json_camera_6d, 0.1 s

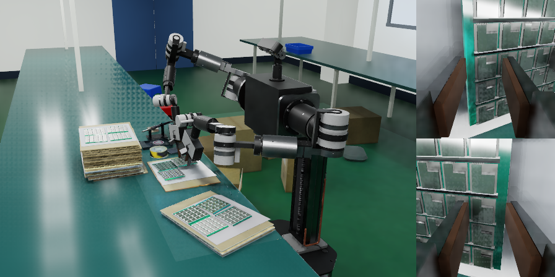R -141 88 2205, 11 99 13, -45 -7 89, 23. L -102 115 2130, -21 71 68, -42 -69 59, 24. Camera 882, 0 -94 -34
{"right": {"position": [-0.141, 0.088, 2.205], "rotation": [-0.884, 0.158, -0.440, -0.454, -0.065, 0.889], "gripper": 0.023}, "left": {"position": [-0.102, 0.115, 2.130], "rotation": [-0.885, 0.158, -0.439, -0.417, -0.691, 0.591], "gripper": 0.024}}

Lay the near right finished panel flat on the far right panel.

{"right": {"position": [-0.154, 0.087, 2.201], "rotation": [-0.888, 0.156, -0.433, -0.447, -0.065, 0.892], "gripper": 0.023}, "left": {"position": [-0.115, 0.114, 2.127], "rotation": [-0.885, 0.160, -0.437, -0.413, -0.704, 0.578], "gripper": 0.023}}
